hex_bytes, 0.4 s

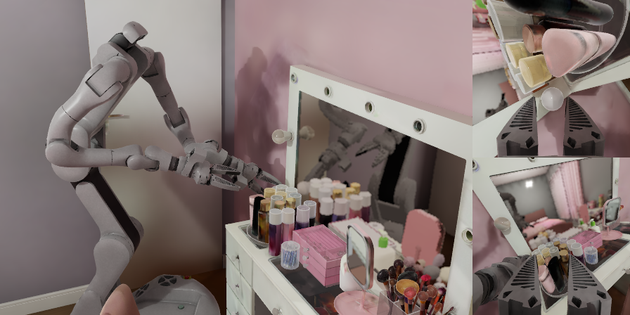R 1 744 1781, 95 31 8, -2 33 -94, 79. L 160 867 1967, 81 57 14, -58 75 30, 78. Camera 1013, 0 34 94, 100 0 0

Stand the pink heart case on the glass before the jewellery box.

80080080080080080055274B7F054085F81772C544
